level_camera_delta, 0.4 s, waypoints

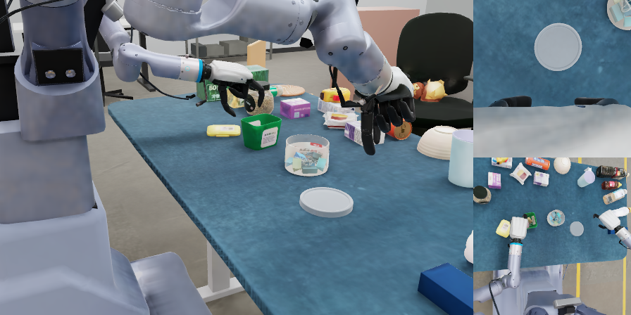R 235 273 725, -18 98 10, 43 -1 90, 52, tips -21 91 124, -37 133 142, -32 79 89, -45 82 71, -59 81 57. L 23 325 1129, 34 94 -7, 93 -33 18, 62, tips -2 87 129, 14 139 146, 18 81 91, 33 83 75, 50 82 65. Camera 413, 0 38 93, 100 0 0

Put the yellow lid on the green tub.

R500500500500500500506t500500500i500500500 L429543566480528519506t500501499i500500500m500500500
